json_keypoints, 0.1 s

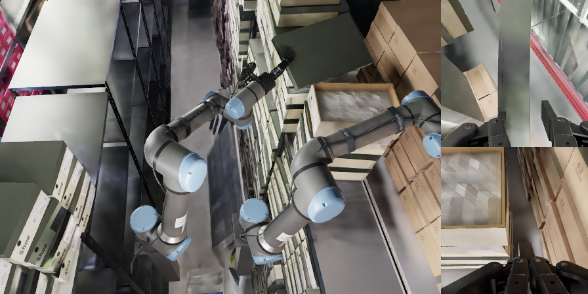R 145 -865 528, 64 -9 -77, -14 -99 0, 1. L 453 -397 605, 60 -77 20, -44 -10 89, 37. Camera -521 -47 1449, 57 -4 -82, -8 -100 0
{"right": {"points": [69.0, -854.7, 620.1, 146.9, -855.0, 528.2, 144.1, -875.6, 528.2]}, "left": {"points": [381.3, -303.6, 580.8, 440.6, -399.5, 630.8, 465.7, -393.5, 579.8]}}

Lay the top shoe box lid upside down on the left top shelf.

{"right": {"points": [69.0, -854.6, 620.0, 146.9, -855.1, 528.1, 144.1, -875.3, 528.1]}, "left": {"points": [403.7, -244.8, 576.0, 487.9, -319.0, 619.7, 498.6, -313.8, 603.2]}}
